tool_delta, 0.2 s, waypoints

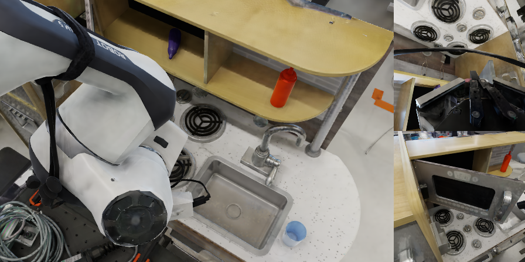R -115 607 369, -16 70 70, -98 -1 -21, 0. Camera 897, 0 84 54, 100 0 0

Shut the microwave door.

R495557488499497498501
